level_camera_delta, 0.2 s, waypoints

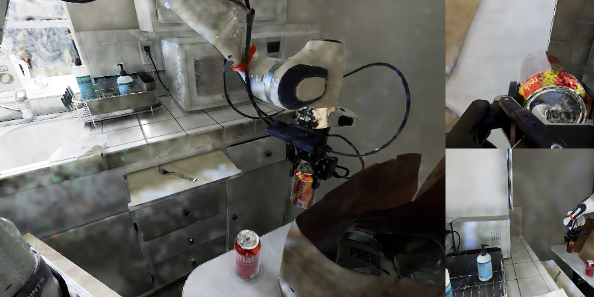R 216 383 483, 1 100 -3, -54 3 84, 66. Camera 576, -2 50 87, 100 3 0

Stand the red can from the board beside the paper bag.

R528532488503499501499
